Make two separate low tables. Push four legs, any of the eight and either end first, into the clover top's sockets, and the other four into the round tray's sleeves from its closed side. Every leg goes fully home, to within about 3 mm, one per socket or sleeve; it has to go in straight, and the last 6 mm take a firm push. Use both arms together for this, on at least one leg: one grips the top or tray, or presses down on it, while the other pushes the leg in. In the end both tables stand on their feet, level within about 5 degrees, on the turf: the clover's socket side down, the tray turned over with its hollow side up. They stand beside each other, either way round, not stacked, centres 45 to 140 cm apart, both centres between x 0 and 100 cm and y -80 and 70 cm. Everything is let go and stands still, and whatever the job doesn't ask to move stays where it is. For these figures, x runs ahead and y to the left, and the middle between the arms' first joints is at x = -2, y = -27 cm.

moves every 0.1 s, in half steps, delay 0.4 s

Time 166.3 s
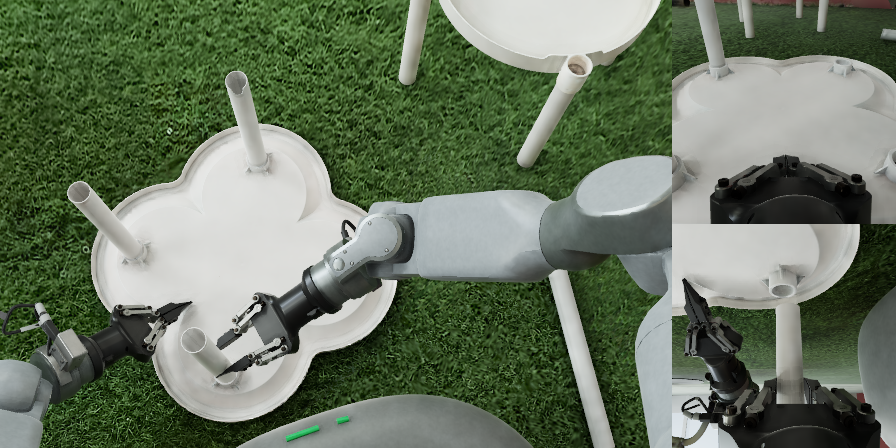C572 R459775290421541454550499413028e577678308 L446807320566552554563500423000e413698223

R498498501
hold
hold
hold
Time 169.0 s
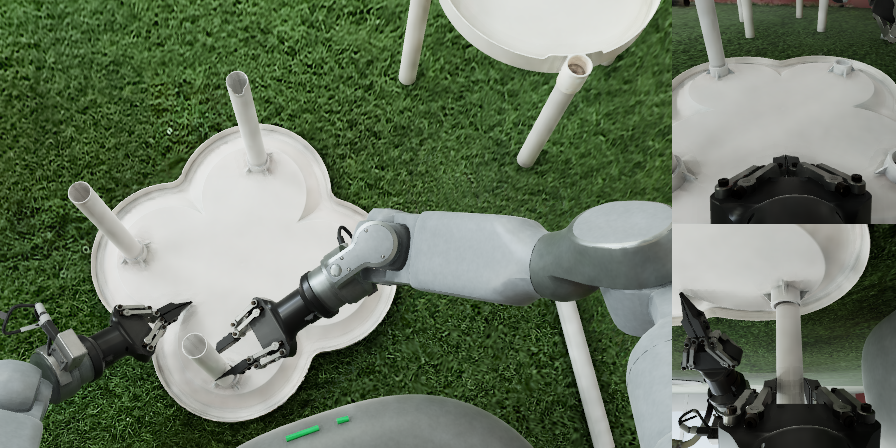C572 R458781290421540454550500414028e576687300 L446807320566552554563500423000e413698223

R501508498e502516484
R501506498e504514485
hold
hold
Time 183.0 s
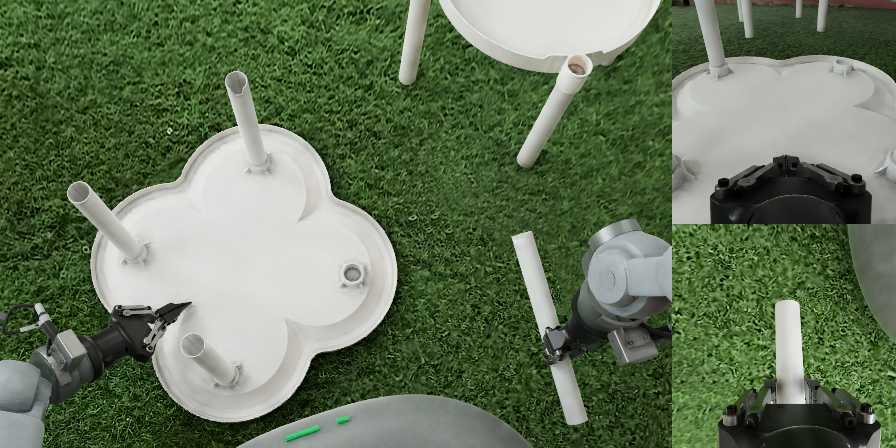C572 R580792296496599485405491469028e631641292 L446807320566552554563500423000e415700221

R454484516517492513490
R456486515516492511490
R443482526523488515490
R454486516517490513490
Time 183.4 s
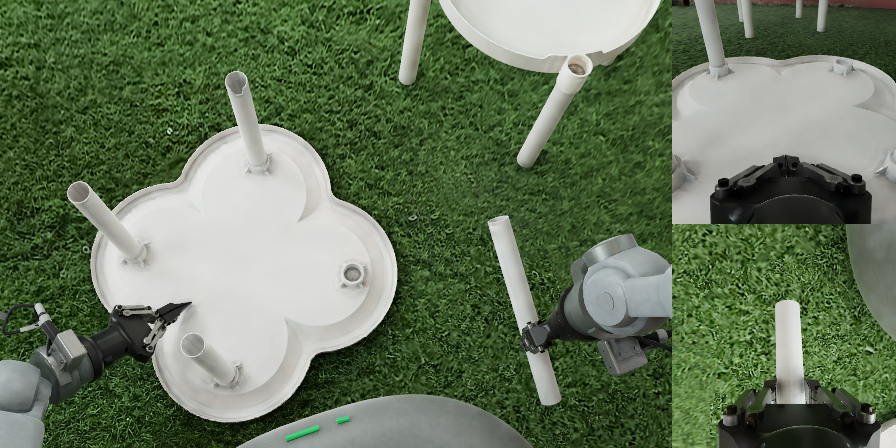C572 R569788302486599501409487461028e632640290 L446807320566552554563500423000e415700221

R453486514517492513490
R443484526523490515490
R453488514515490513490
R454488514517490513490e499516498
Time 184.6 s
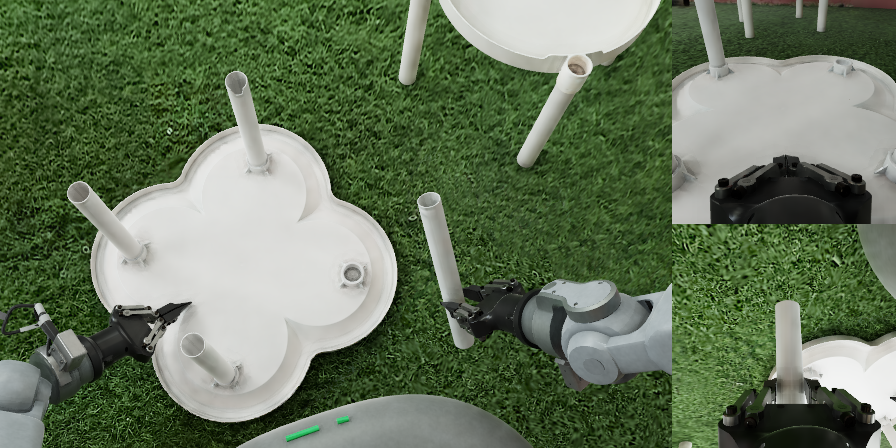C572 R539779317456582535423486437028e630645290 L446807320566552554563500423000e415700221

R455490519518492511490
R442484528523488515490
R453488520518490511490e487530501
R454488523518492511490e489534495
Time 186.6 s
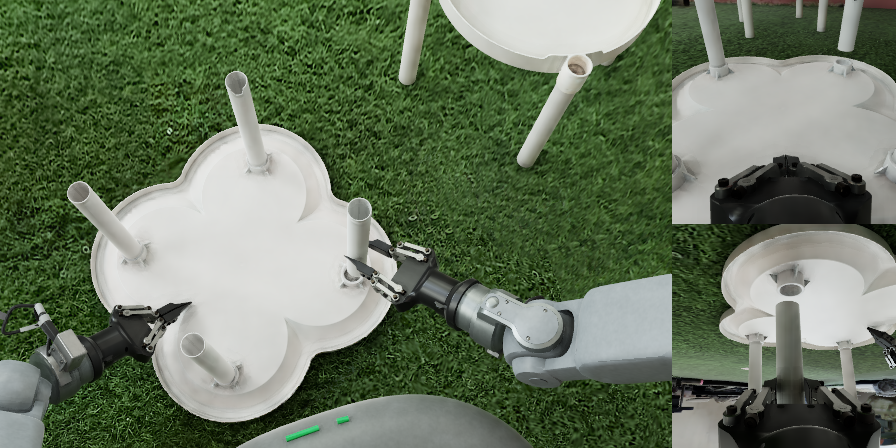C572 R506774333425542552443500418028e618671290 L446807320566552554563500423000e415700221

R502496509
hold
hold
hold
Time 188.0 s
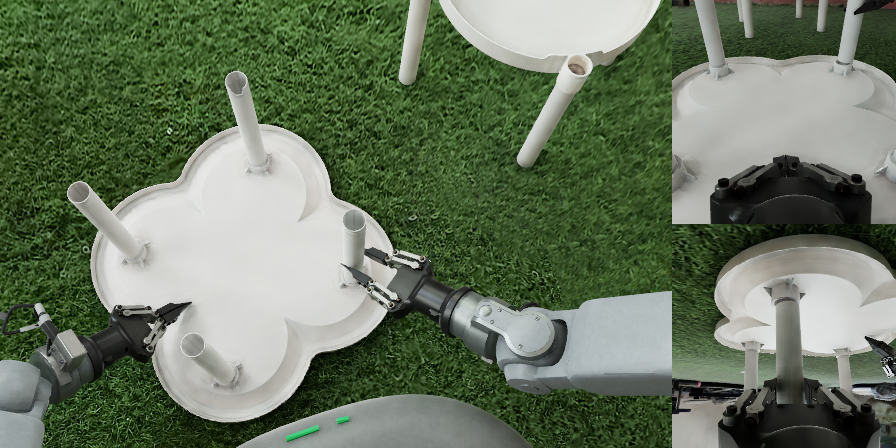C572 R505779332426542552443501418028e618677284 L446807320566552554563500423000e415700221

Re503506488
hold
R501498504
hold
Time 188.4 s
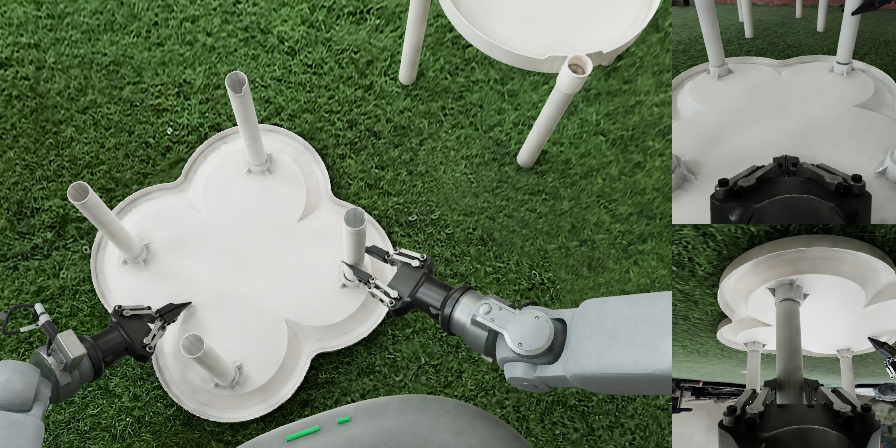C572 R505779332426542552443501418028e618677284 L446807320566552554563500423000e415700221

hold
hold
R501502498
R501504498
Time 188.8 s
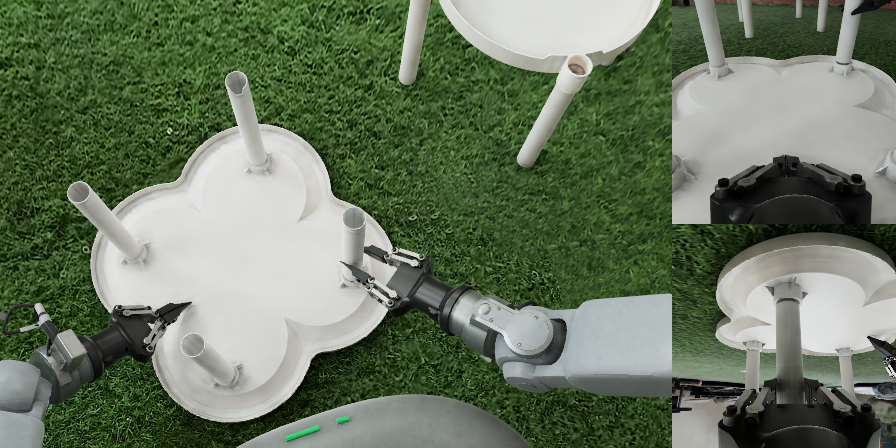C572 R505779332425541552443501418028e618678283 L446807320566552554563500423000e415700221

hold
R498502499
R496502499e503512482
R496504499e504514478
R497504503
R498506501
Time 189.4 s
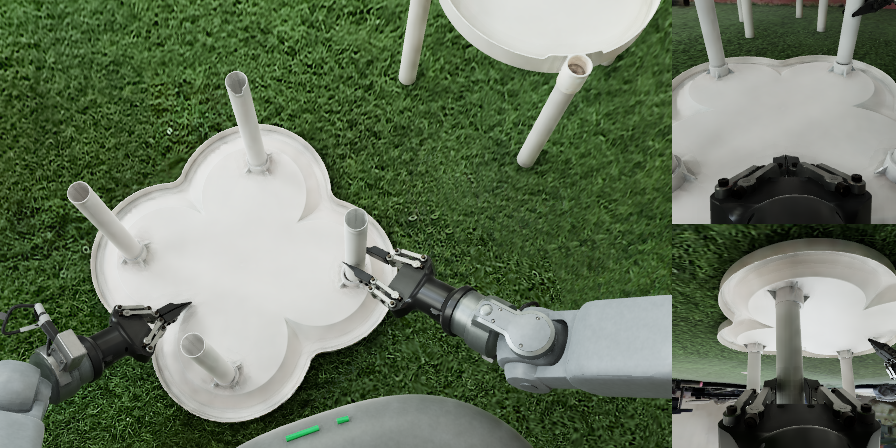C572 R506780332426542552443501418028e618678282 L446807320566552554563500423000e415700221

R497508497
R499510498
R499512498e500512484
R499510498e501514482
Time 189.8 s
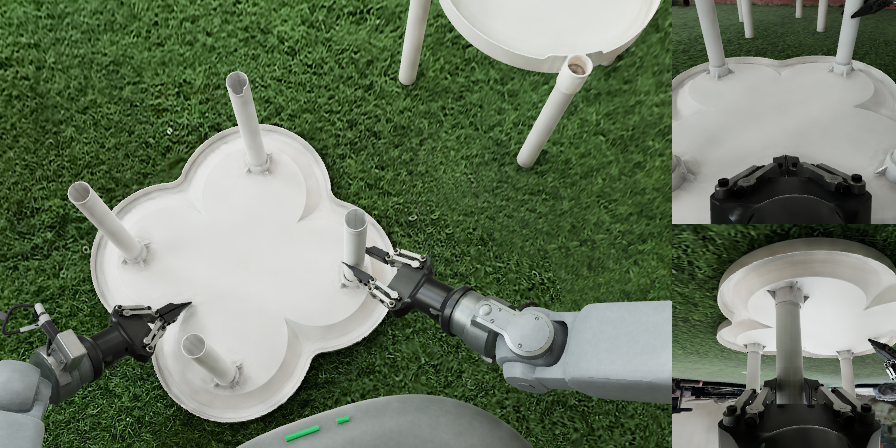C572 R505780332426541552443501418028e619680280 L446807320566552554563500423000e415700221

R499506498
R499502498
hold
hold
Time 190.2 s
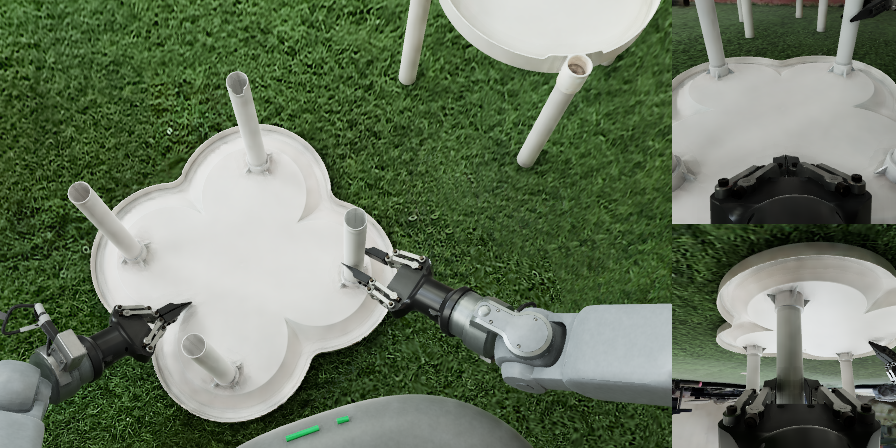C572 R505782332426541552443501418028e618681279 L446807320566552554563500423000e415700221

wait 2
R499504496 L501504502
R501508496 L501508502
R501512496 L501508502
R502516494 L500508500
R502518494e499514481 L501508498
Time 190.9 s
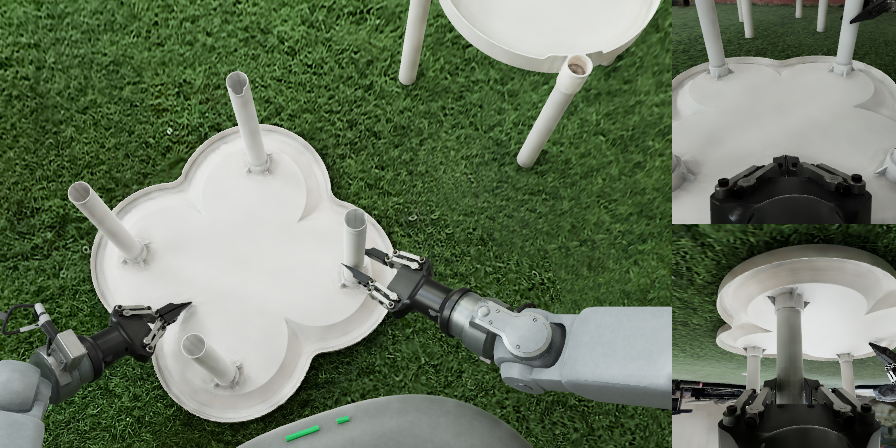C572 R505782332426541553443501418028e618682278 L446807320566552554563500423000e415700221

R502518494e500516479 L501506498
R502512494 L499506498
R502512494 L499508498
R502512494 L501508498
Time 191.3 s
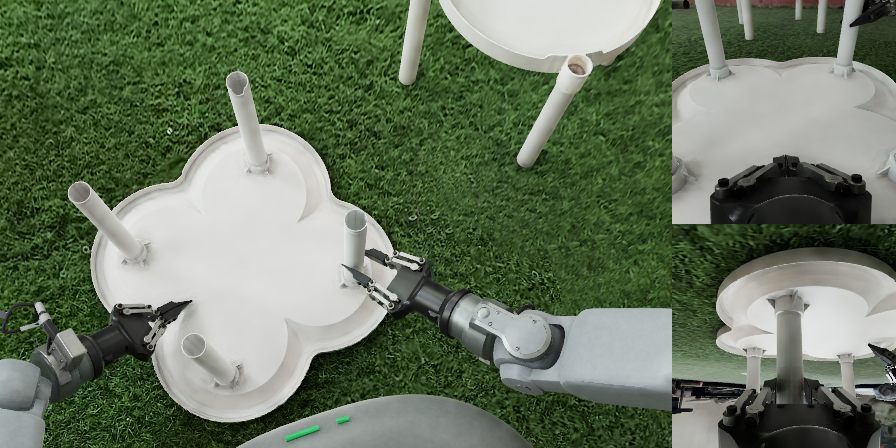C572 R505784332425541553443501418028e618683277 L446807321566552554563501422000e416700222

R502512494 L501506498
R502512494 L499506498
R502512494 L499508498
R502512494 L499508498
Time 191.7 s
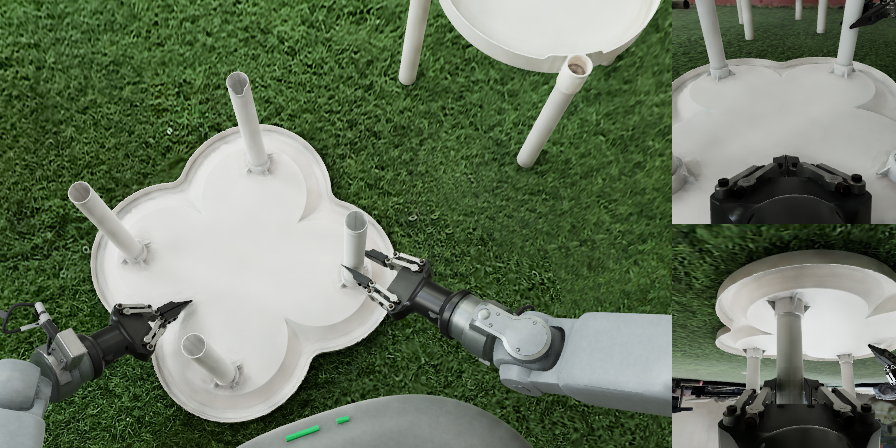C572 R505784332425540553443501418028e618684275 L446807321566552554563501422000e415700222

R502512494 L499506498
R502512494 L499506498
R502512494 L499508498
R502512494 L499508498
R502512494 L499506496
R502512494 L499506498
R501508496499500498523 L487492486
R502502501499500498523 L473476476
R500502500499500498520 L461458475505506505500
R499496502500500500506 L467444491514510508500
R501498504 L478444506523516513540
R503498505e504504485 L483454508527520516540
R500488506e507504481 L489462516528520518540
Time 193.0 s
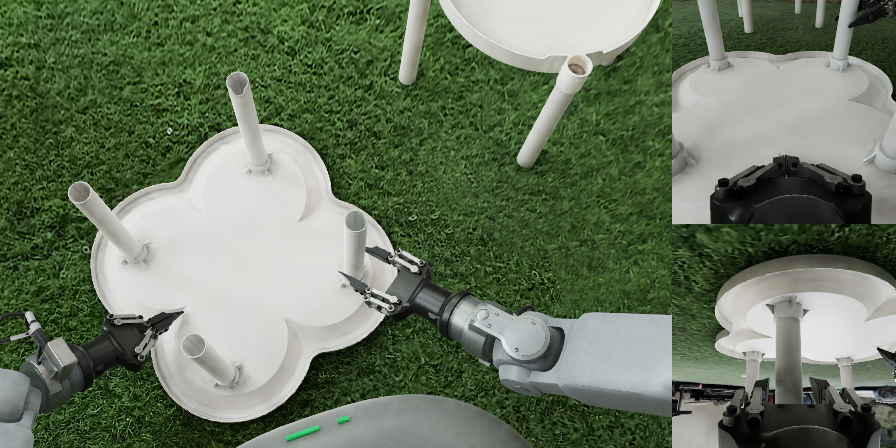C572 R505785331426541552443501418047e618684275 L442806316565554553563500422000e412699217

R499480510501502502500 L491472518528520518533
R495472509 L497474520527520516521
R497476503501500502500 L494474523526520518511
R497476503503500505500 L490476520526520520500
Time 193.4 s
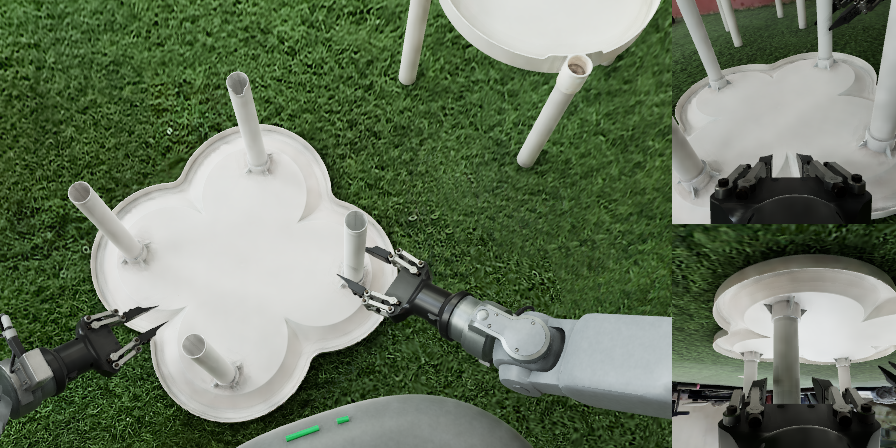C572 R505785331425542552443501418050e618684274 L436798314565554553553518417032e405694212

R498476506 L494474523528520518500
R498478506501500502500 L496474522529520516500
R498476506501502502500e510502480 L497474520526522518500
R498484506e506506479 L499480512524526517500
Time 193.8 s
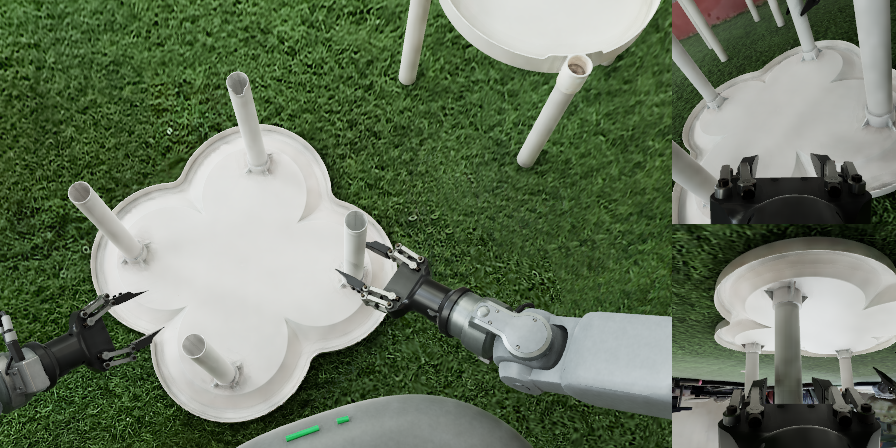C572 R504780332425540553443500418050e620684273 L434795315565554552536539415059e402692213

R501492504 L501480513525526515500e459432580
R501496504 L498486506524526517500
L493488504524526519500e492482523
L494482513524522517500
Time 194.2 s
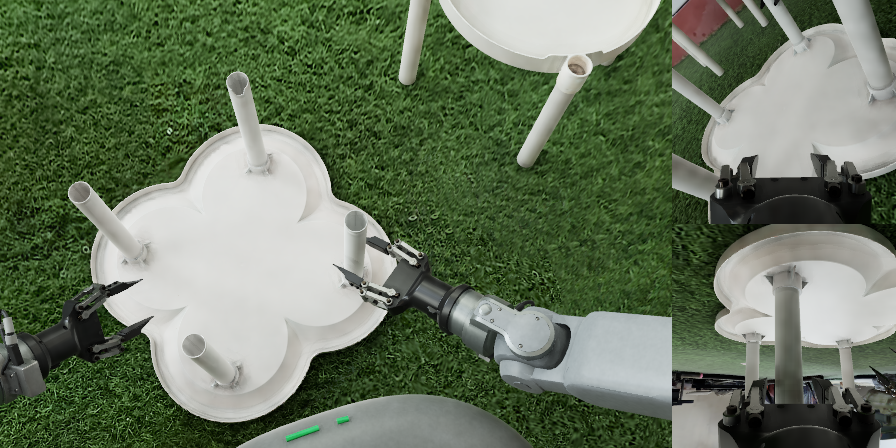C572 R504776332424538553442500418050e621683271 L432792319564554555518558421059e395684218

L495476524526518518500
L495476524526518518500
Re500508484 L499476518524520517500
Re500508484 L498476520524520517500
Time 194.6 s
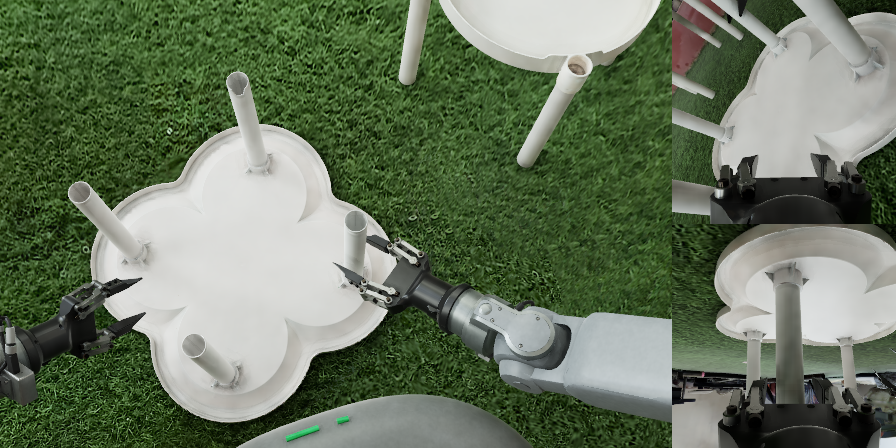C572 R504776333425537554442500419050e622683270 L431790319566554552495572431059e391676228

R499498504 L498476520527520516500
R497498503 L498478520527520516500e496482522
L497480520524520517500e494480523
L499480518524522519500
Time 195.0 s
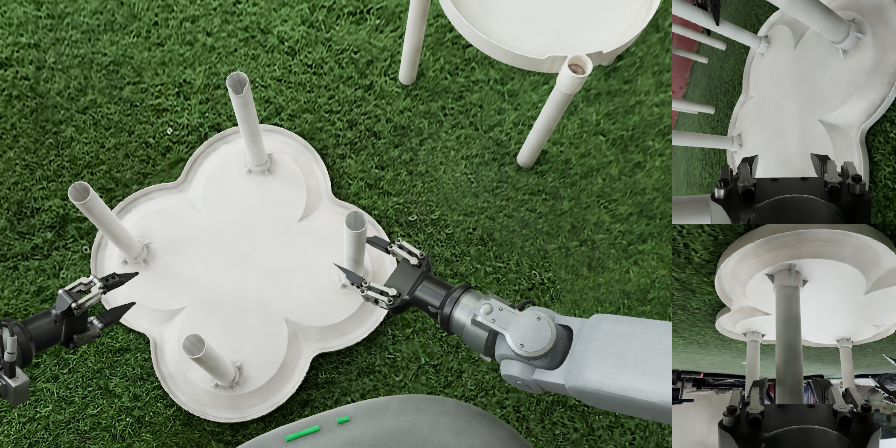C572 R504776333424538553442500418050e622684269 L429788321566554552475581447059e389674229

L499480518524520517500
L497478518524518517500
Re500508485 L495480519524518517500
Re500508484 L497478520526520518500
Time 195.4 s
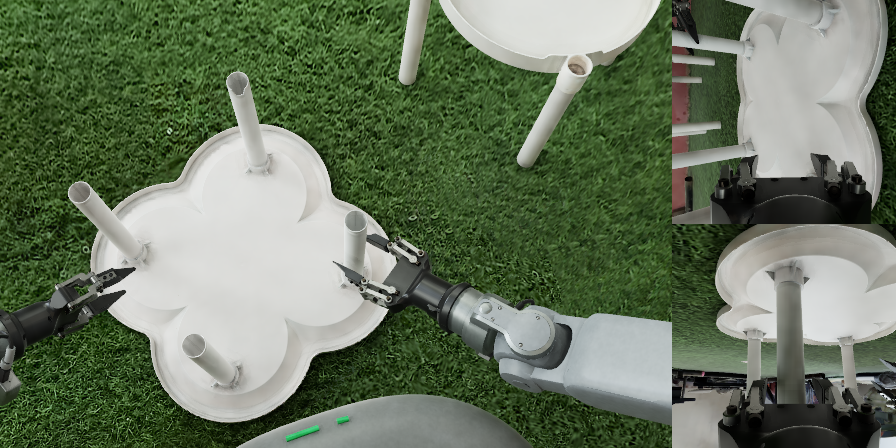C572 R504775333424537554442500419050e622684268 L427785323566554552457584467059e389671232

L498480520526520518500
L497478520524520517500
L495480519524520517500
L494478521526520518500
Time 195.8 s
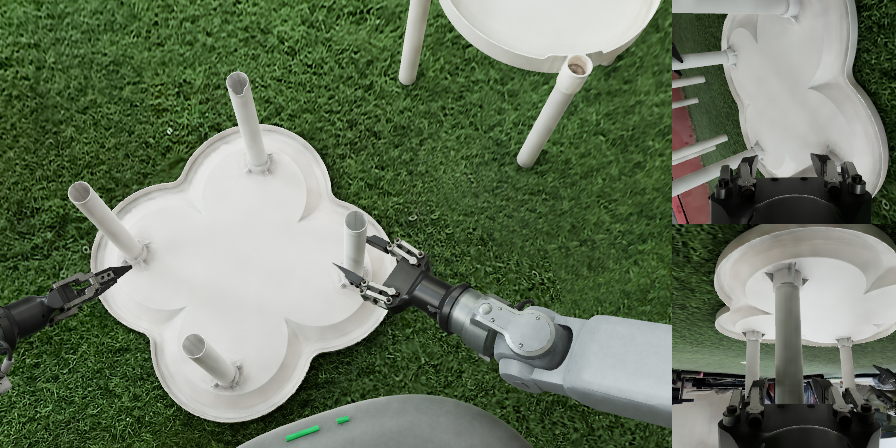C572 R504776333424538554442500418050e622685267 L425783325566554552442581489059e388669233

L495480519524518517500
L497480520524518517500
L497480520526520518500
Re499506487 L497480520526520518500
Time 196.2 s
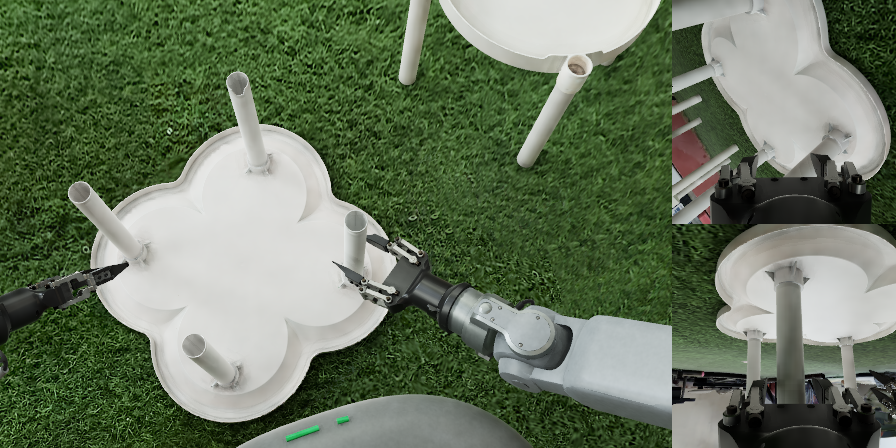C572 R504776333424537554442500419050e622685266 L424780327566554552432572513059e387667235

Re500506485 L494480521524518519500
L497480520524518517500
L497478520526520518500
L497480518524520517500
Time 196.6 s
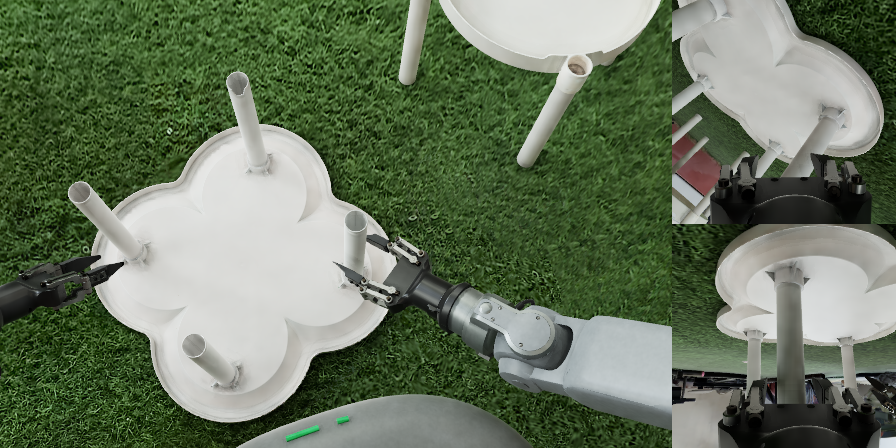C572 R504776333424538554442500418050e622685266 L422778328566554552426557535059e387666236

L495478524524518517500
L494480521526518518500
L497482520524518517500
L500486516514510510500
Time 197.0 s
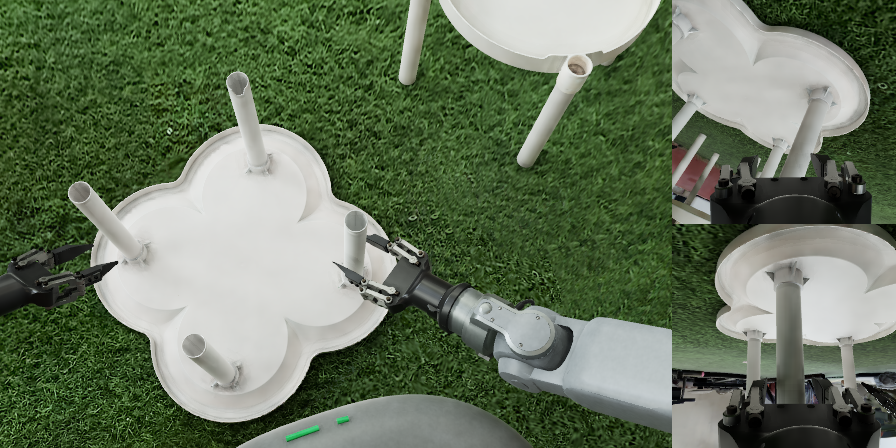C572 R504776333424537554442500418050e622686265 L420775330566554552426539555059e386664237

L501484519514510510500
Re499506487 L499484518519514514500
Re500506485 L501484519514510508500e501506496
L500486516512510508500e502508494
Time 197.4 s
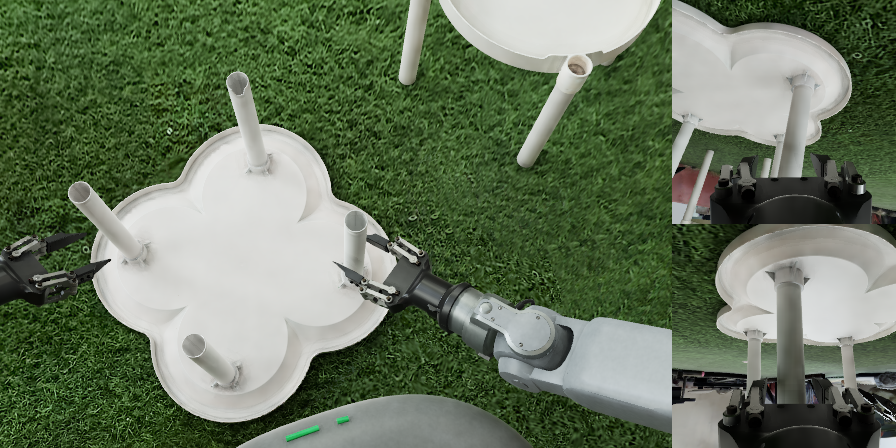C572 R504776333424537554442500419050e622686264 L418773332566554552430520569059e386663238

L499484518518510509500
L499486518513506506500
L503490513
L503490511
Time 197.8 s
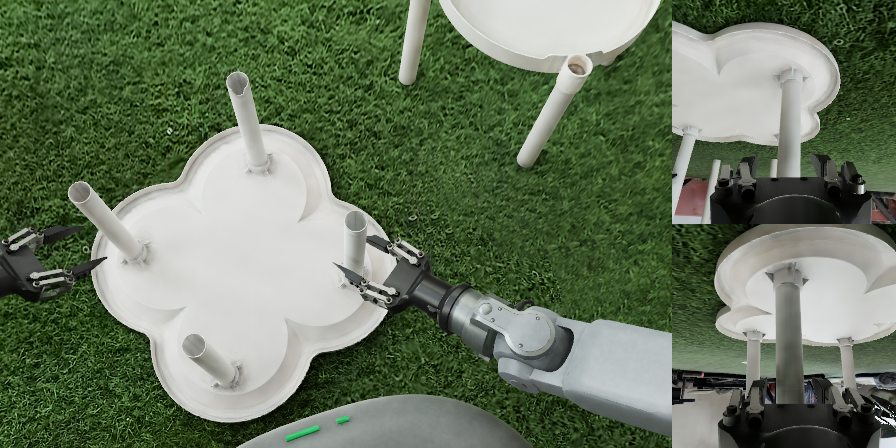C572 R504776333424538554442500418050e622687263 L417772333567555551436507576059e386662238

L505490512
L505490512
L504492509
L505496505
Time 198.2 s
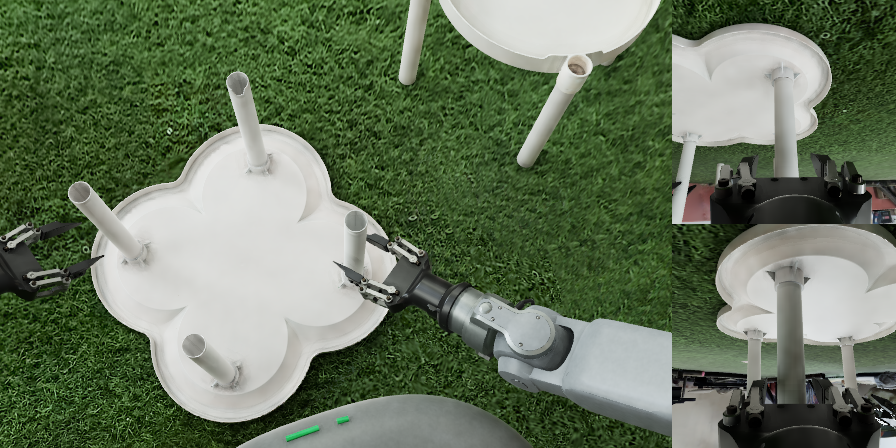C572 R504776333425537554442500419050e622687263 L416771334567554551439500579059e386663238

L503498503
hold
hold
hold
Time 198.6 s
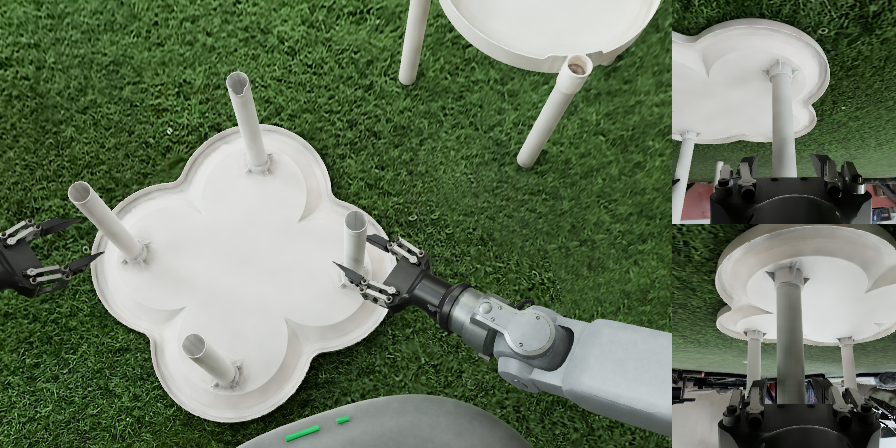C572 R504776333424537554442500419050e622687263 L417770335567554552439500579059e386663238

R500500500 L512510510
R501498502 L524518519
L528522520
L519522516
L511518511
L505510505e506516493
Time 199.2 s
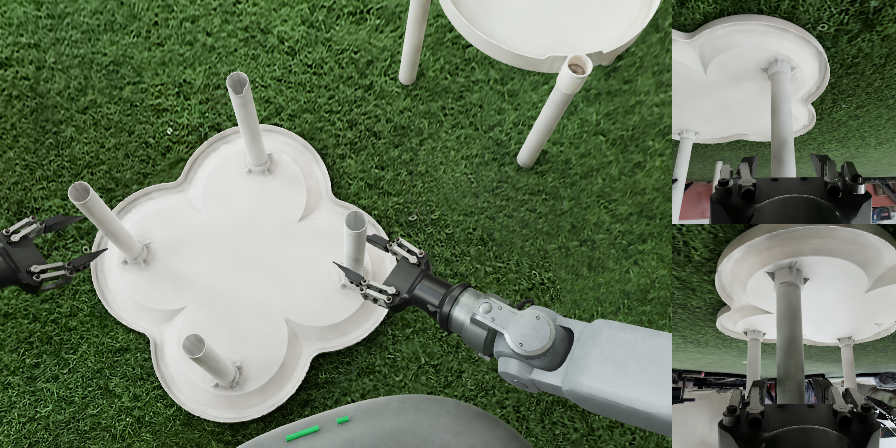C572 R504776333424537554442500418050e622687263 L419771336567553552439500579059e387664240

L503508505e505516491
L504508507
L509510507
Re499506489 L509512507
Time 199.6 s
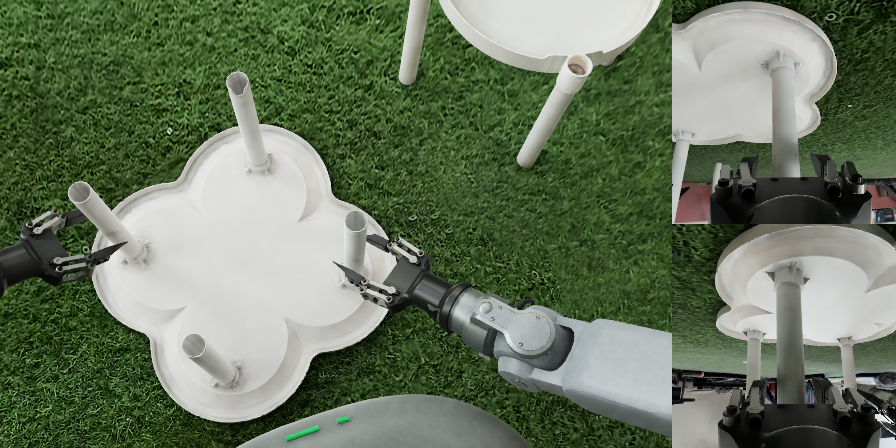C572 R504776333424538554442500418050e622687263 L423775340567553551439500579059e391667243

Re499506489 L507512506
L507510506
L501506502
R499502498499498502460 L498504499500498500460e501510490
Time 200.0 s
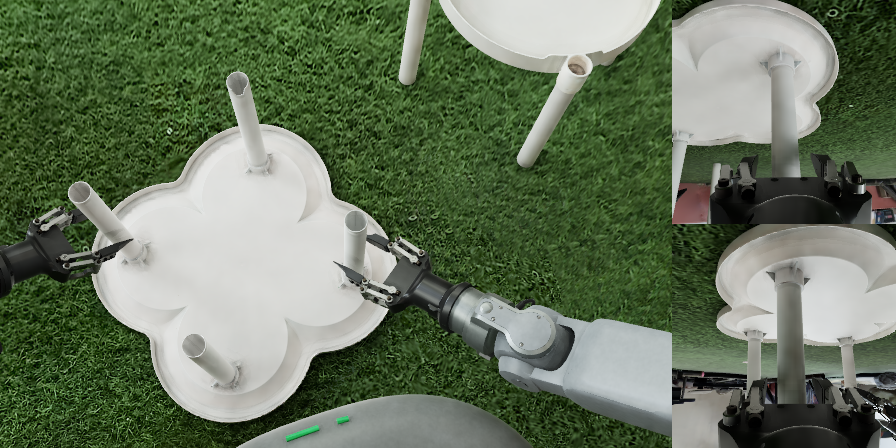C572 R504775333424538554442500418050e622687262 L425776341567553552439500579059e392670243

R499502498499498502460 L496504499500498500460e499508487
R502502501500500500461 L496500499500498500460
R501500502500500500473 L496500499500500500470
R501500502500500500473 L497500497500500500472
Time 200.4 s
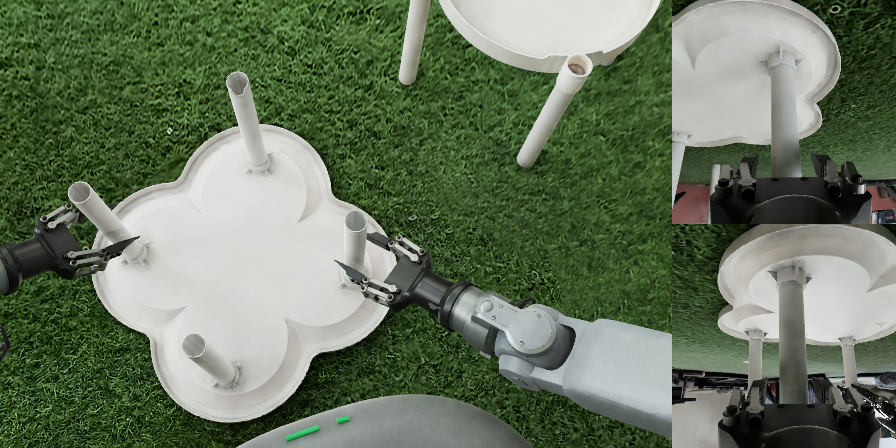C572 R504775333424537554442500418045e622687262 L427777342567553552439500579054e394671244

R502500501500500500473 L496500499500500500472
L498502499500498500472
hold
hold
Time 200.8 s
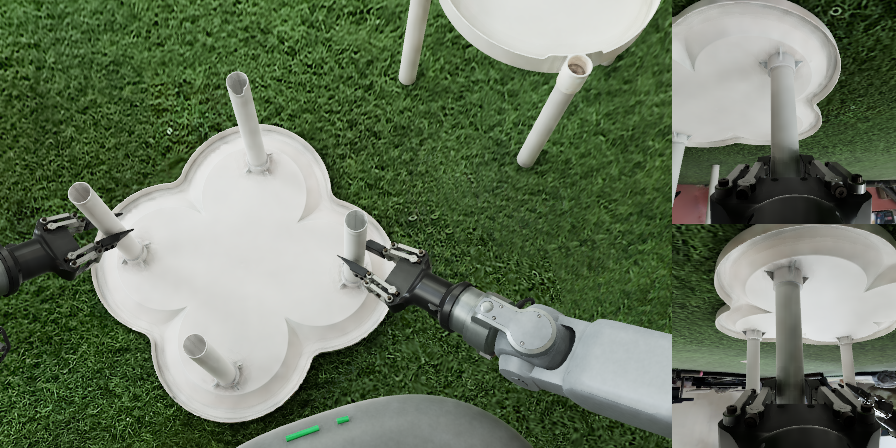C572 R504775333424537553443500418028e622687261 L426777342567553552439500579028e394672243

hold
hold
R501484502 L498484499
R500466506 L498466499
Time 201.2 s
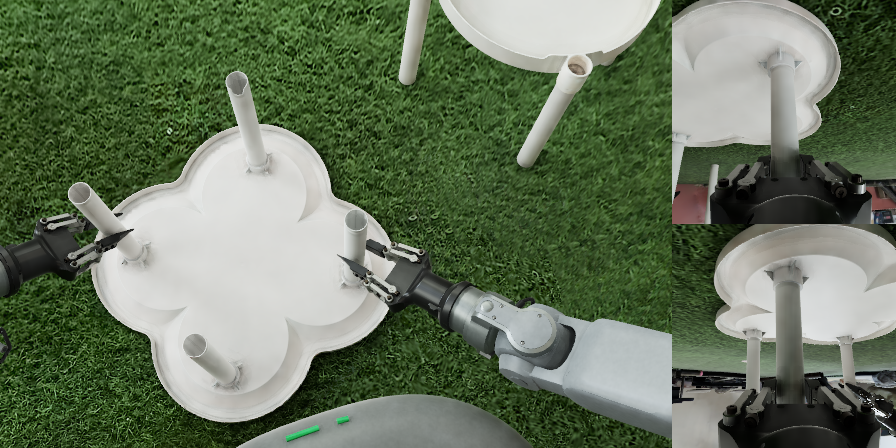C572 R504775333424537553443500418028e622687261 L426777342567553553438500579028e393672242

R496452528500492500490 L494450507503498497490
R497448549500486500490 L493446510504496495490
R497434572493488504490 L493434510497492487490
R494426573483490508490 L492422512495486482490
R490418582481490509490 L492418514492482477490e473476461
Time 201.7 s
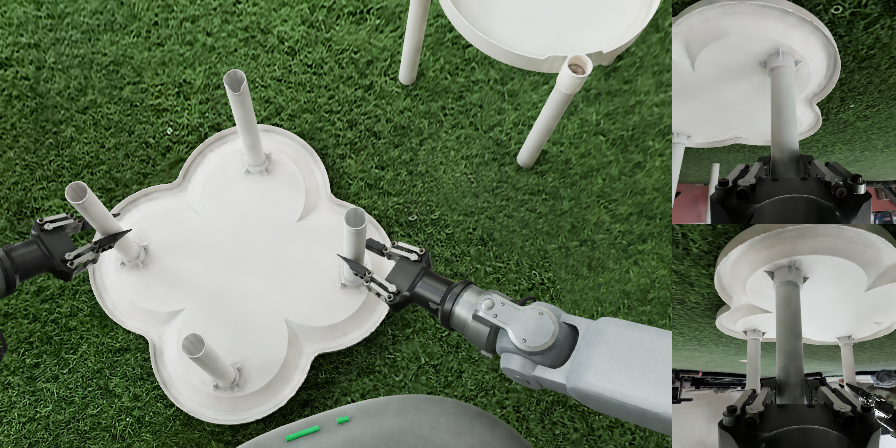C572 R503772333423538551444499417028e623685262 L426774341566553552438500578028e391669240

R490418589476490510490 L495418511489482474490e478478461
R491422583475492509490 L499420510485482473490
R491424576475496509490 L502426509484482475490
R492432560475500509490 L500428508484482475490
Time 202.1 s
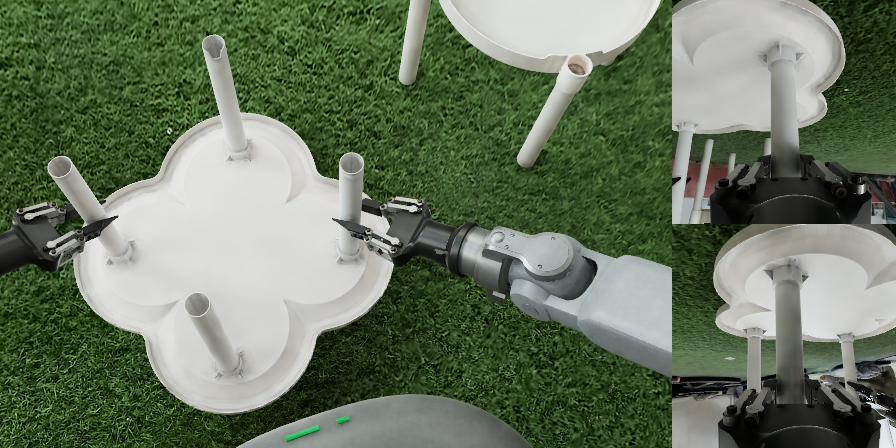C572 R501760344417540539453488413028e625680270 L424762342567549555432510573029e385663235

R492434552473504509490 L500432506482482474490
R495442534471510508490 L500440506480484476490
R498444522473514509490 L501444504477486477490
R499454510471514508490 L499454504477486479490
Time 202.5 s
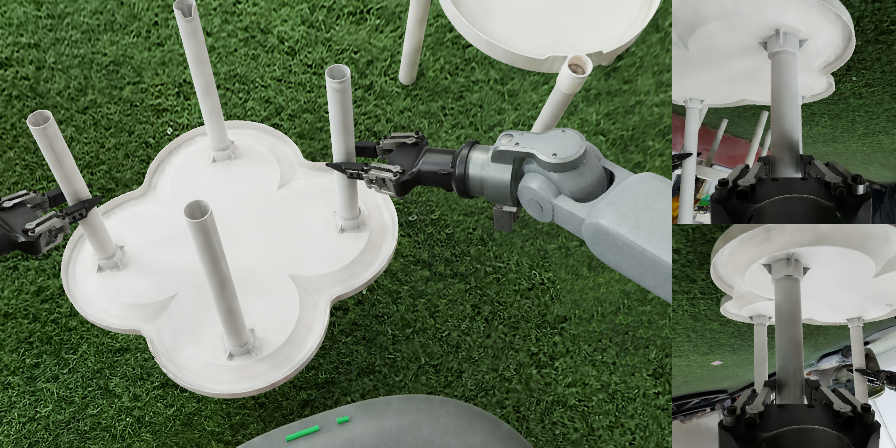C572 R499746358413541526459467415028e622677279 L423747344568544559427532561029e381659229

R500460508471514508490 L501462504477484477490
R500474506471514508490 L501474504477484477490
R501482504470514510490 L501482502477486477490
R501494504468516510490 L501492502477486479490
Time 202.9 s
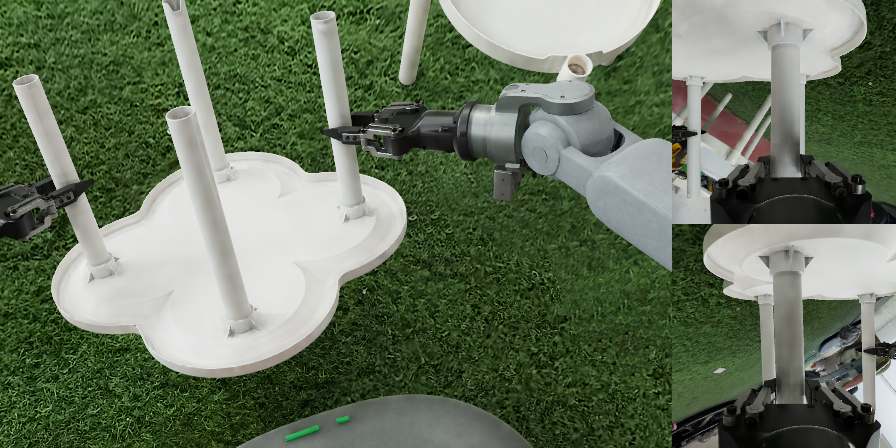C572 R498736363412541523456446428028e622675281 L423737344568542560428554544029e379654224

R498500506469516508490 L499500504477484479490
R498510506469516508490 L498512501477484477490
R498518506470516510490 L499522502477484477490
R499528504470514510490 L498530501477484479490
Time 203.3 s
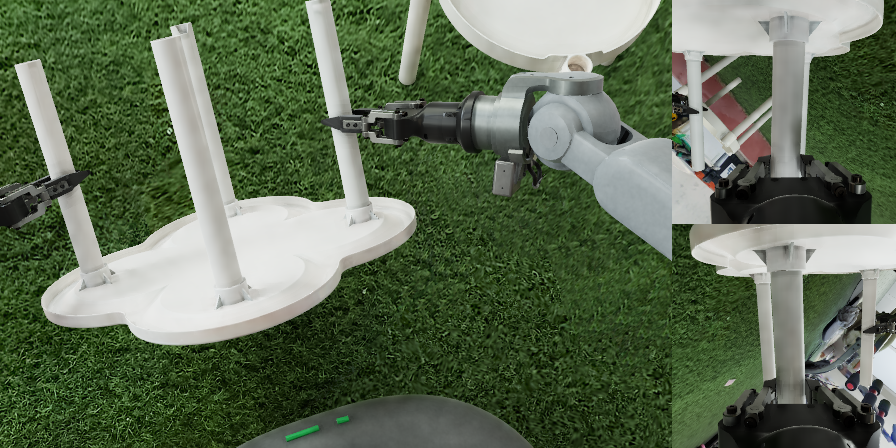C572 R498733363412541523453429448028e622675280 L424733344569542560435572525029e378653223

R499532504468514510490 L498532501477484479490
R498534506469516508490e488506507 L498534499477482479490
R499536504471516508490e489504509 L499536498477480479490
R499534502471514506490 L502530494479480478490
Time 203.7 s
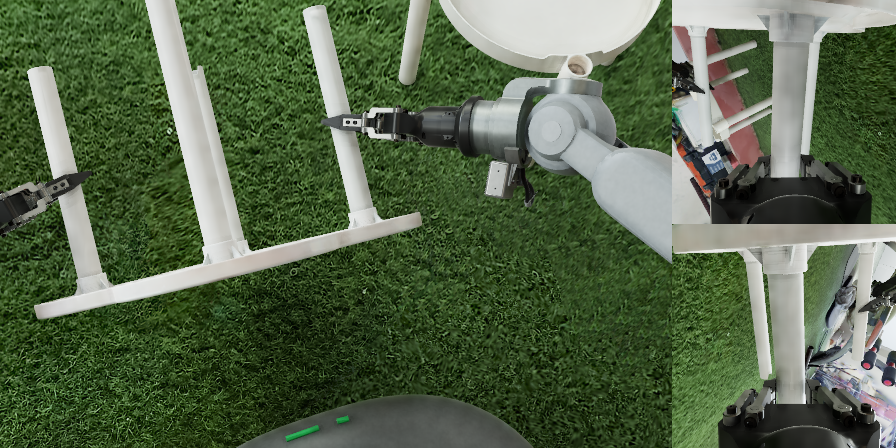C572 R498736363412541523453416472028e621678279 L424736344568541560446584504029e379655223

R500530500471512506490 L502524492479480478490
R498512501471512508490 L500510492479480480490
R501498504471514508490 L502496492479480480490
R500484506473514509490e509486507 L505484491481480478490
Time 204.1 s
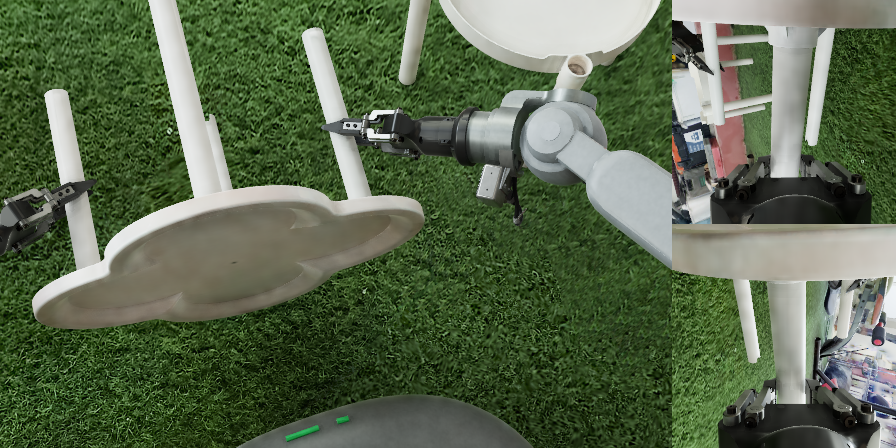C572 R498743363412541523457410497029e618681279 L424743343567541562461590482029e380658224

R501480504473514507490e512482510 L505484489481480478490e488476482
R501484502474514505490 L508484488481480478490e488474484
R502486501471514506490 L506484487481480478490
R502486501471514508490 L508486486481478478490
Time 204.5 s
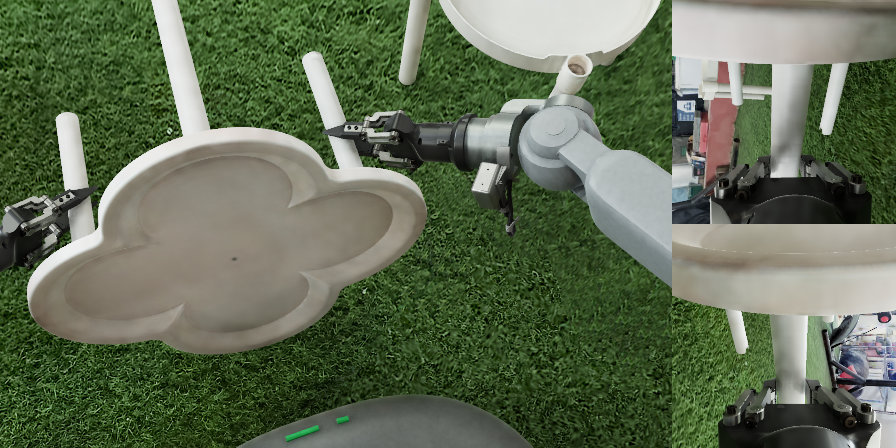C572 R498746363412541522463410521029e617682279 L424745341564541565480590462029e380658221

R503486505473514507490 L510490486481478478490
R503490505473514507490 L511494484482480476490
R501490504473514509490 L511494484482480476490
R501494502473514509490 L509498484482480476490
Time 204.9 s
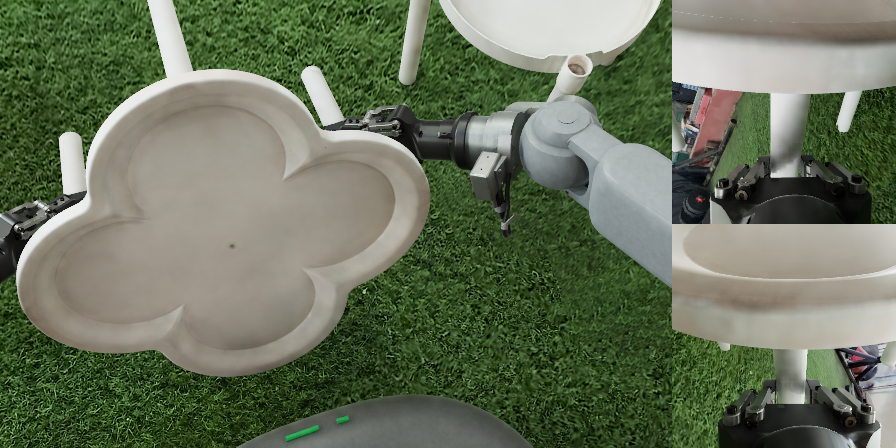C572 R498744362412542522471415544029e619680279 L424742339560541569501585448029e378654217

R501496504473514507490 L509500484484480477490
R501498504473514507490 L509506484484478477490
R501500504473514509490 L509508484482478476490
R499504502471514508490 L509510482482480476490
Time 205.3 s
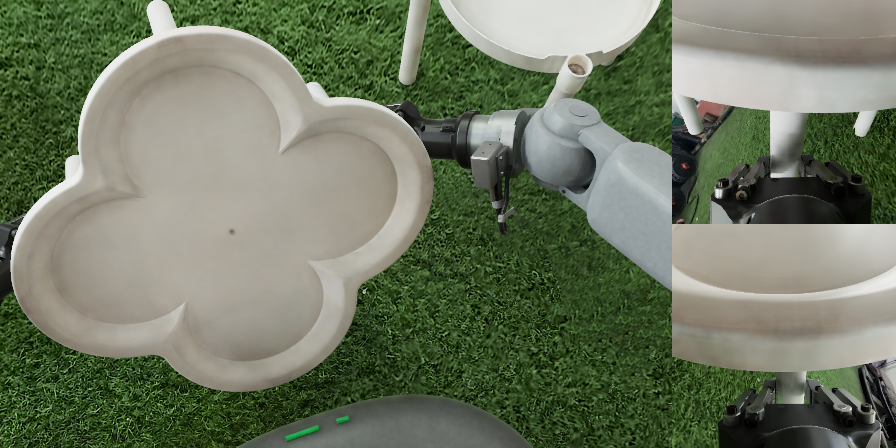C572 R499743362412541522481426564029e619680279 L425741336556541572524575439029e377652212

R499506504473514507490 L509510482484478475490
R499506504473512507490 L509514482486478475490
R499510504473514509490 L510516480486478475490
R498512506473514509490 L509518482484478475490
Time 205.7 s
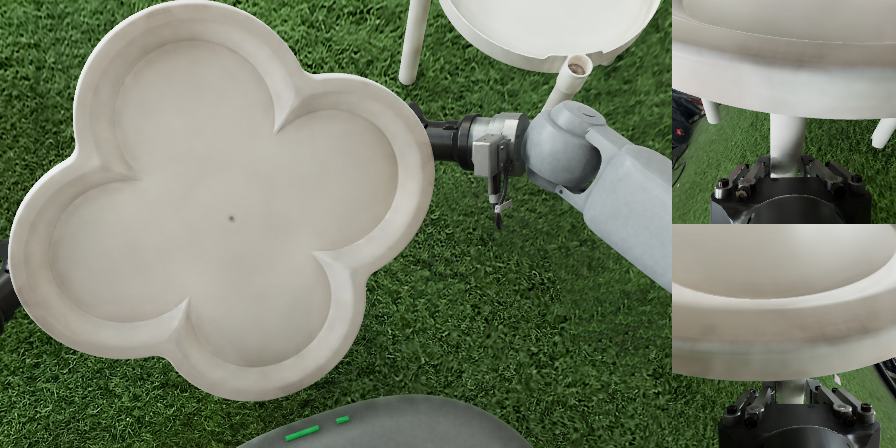C572 R499744362412541522492441580029e619681278 L426742333551541576547561436029e376651209

R498518501473512507490 L510522480484478475490
R499518504475514508490 L510524480486478475490
R499522504475514508490 L512528478489476474490
R499528504473514507490 L512532480489476474490
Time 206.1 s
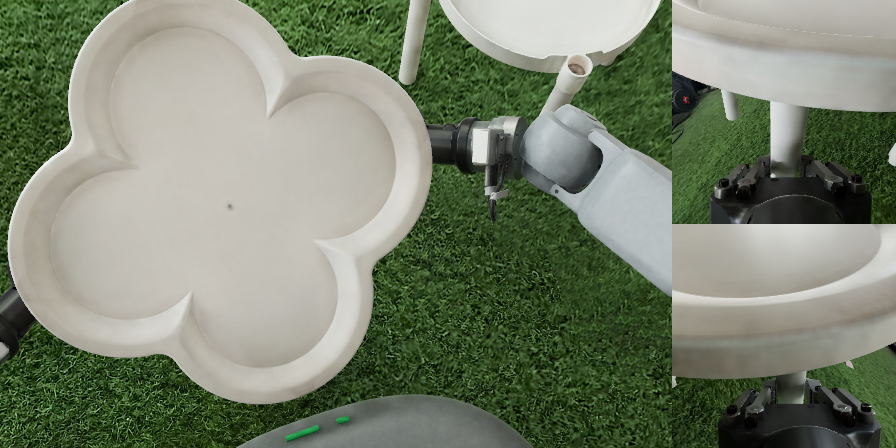C572 R499746361411541521503459591029e618683277 L427745330545541579567543440029e376651207

R498528506475514508490 L514536479489478474490
R499536504475512508490 L512540480489476474490
R498544501475512508490 L512548478489476474490e515538492
R497554503479510507490 L509558484491482479490e520546495
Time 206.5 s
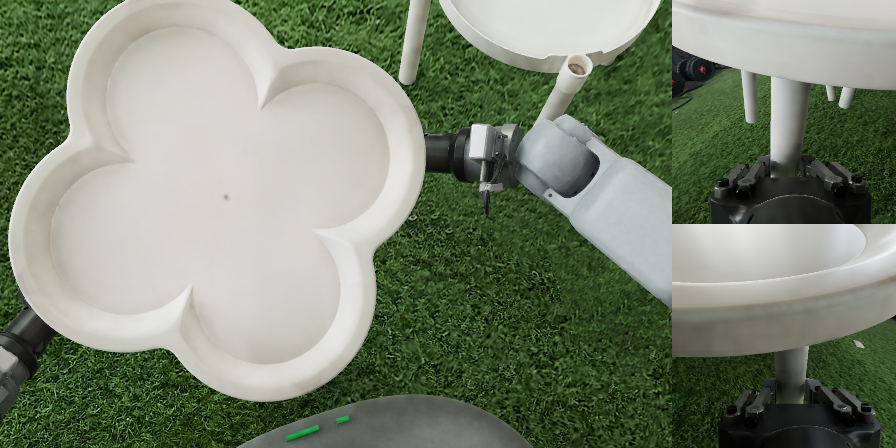C572 R499752361411541521513478597028e615686276 L428751326539541583583524449029e377654206

R497554503486508504490 L503556490496488486490
R496544505491506504490e466526495 L501546498498490491490
R495534503e470522496 L498538499499494496490
R494526507 L498532499
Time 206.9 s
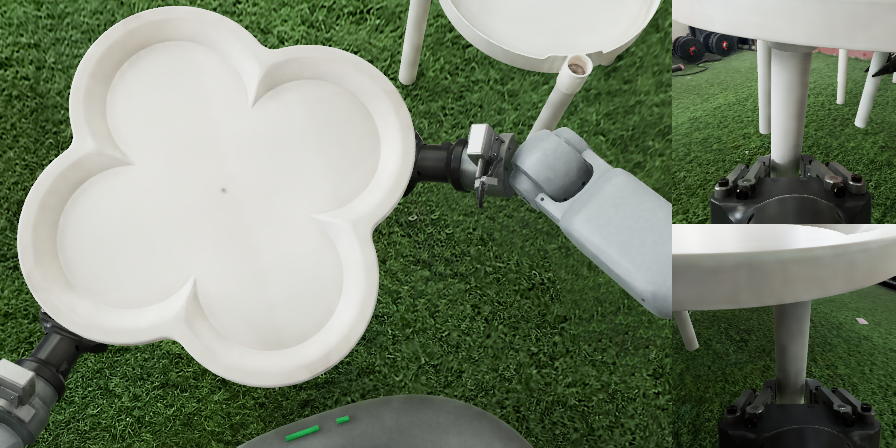C572 R499760360411541521522497598028e611690276 L430760322532541585593504463029e379659205

R494520507 L498528501
R496516507 L500524500
R496510505 L500518500e510518493
R495508505 L499516498e511518491
